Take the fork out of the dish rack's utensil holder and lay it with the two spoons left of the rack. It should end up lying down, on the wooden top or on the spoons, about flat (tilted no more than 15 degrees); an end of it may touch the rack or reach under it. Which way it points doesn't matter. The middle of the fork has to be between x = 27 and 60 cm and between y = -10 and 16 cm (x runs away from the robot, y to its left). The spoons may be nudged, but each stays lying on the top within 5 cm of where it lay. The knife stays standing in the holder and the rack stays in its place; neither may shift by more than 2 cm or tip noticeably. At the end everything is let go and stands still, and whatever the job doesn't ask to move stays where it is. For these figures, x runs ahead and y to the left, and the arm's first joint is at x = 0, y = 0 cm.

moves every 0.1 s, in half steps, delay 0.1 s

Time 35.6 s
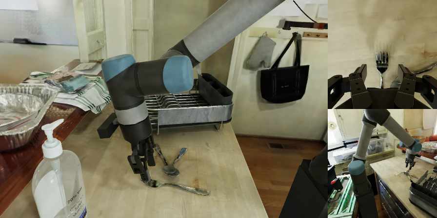C526 R494605367524597495518500598058

R497468501502500501508
R497466501502500501513
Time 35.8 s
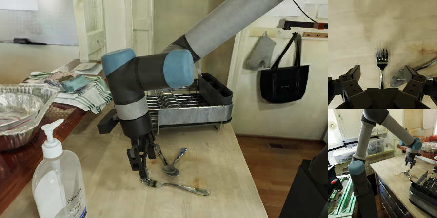C526 R494602367524597495518500598072

R496466500500500500513
R496458500499500502512
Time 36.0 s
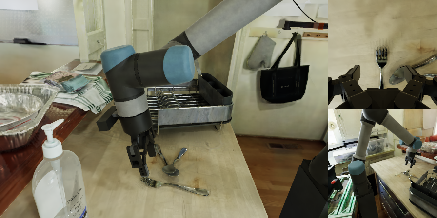C526 R494600367525597496518500598079

R497468501
R498478499
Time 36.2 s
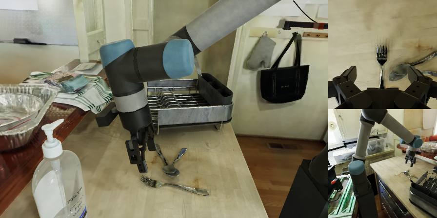C526 R494597367525597495518500598085

R498490499
R497492501
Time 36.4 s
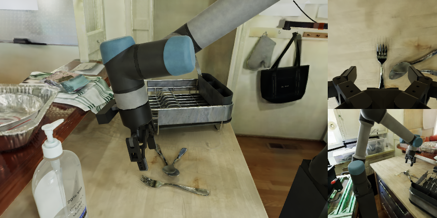C526 R494596367525597495518500598085

R497492501
R497492501
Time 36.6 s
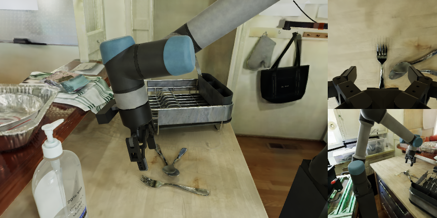C526 R494595367525597495518500598085

R498494499
hold
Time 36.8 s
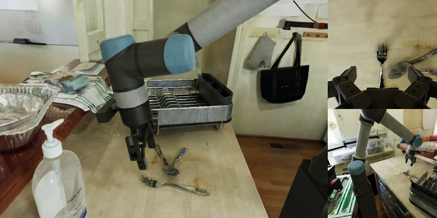C526 R494595367524597495518500598085

hold
hold
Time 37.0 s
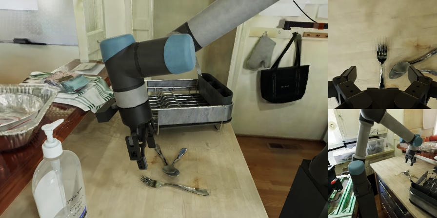C526 R494595367524597495518500598085

hold
hold
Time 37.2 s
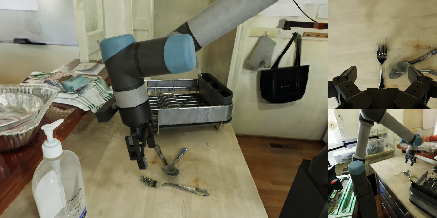C526 R494595367524597495518500598085

hold
hold
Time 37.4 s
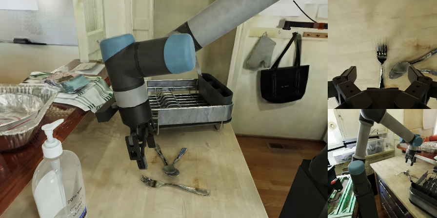C526 R494595367524597495518500598085

hold
hold
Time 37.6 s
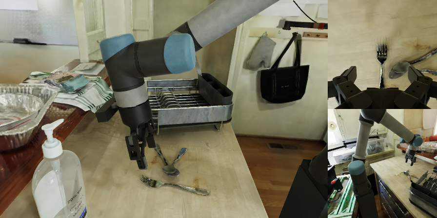C526 R494595367524597495518500598085

hold
hold
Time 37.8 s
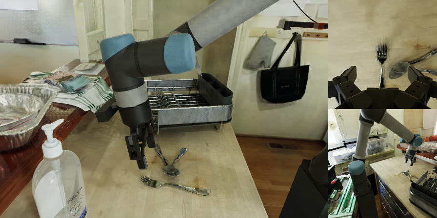C526 R494595367524597495518500598085

hold
hold
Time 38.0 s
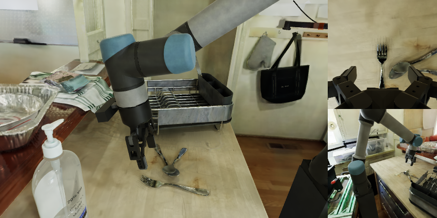C526 R494595367524597495518500598085

done
